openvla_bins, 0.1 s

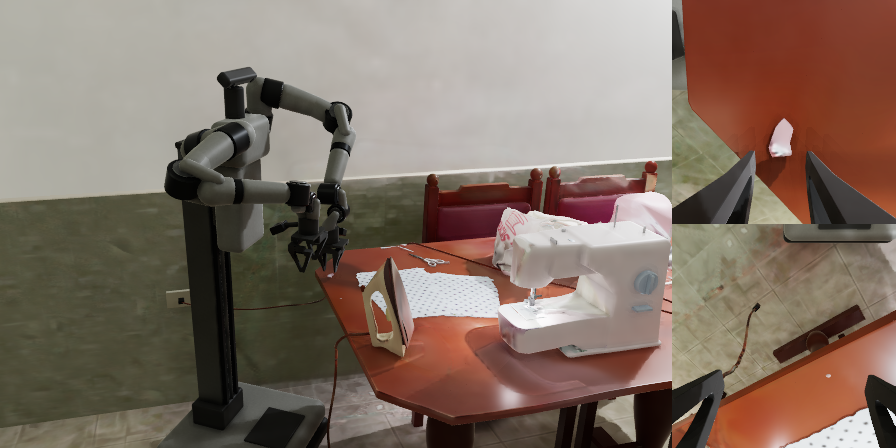R -77 106 1738, -2 94 35, 34 -32 88, 89. L -19 136 1926, 0 94 34, 95 10 -30, 32. Camera 818, 0 -94 -34

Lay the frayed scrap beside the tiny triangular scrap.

128 128 128 128 128 128 252 128 130 130 127 129 129 95
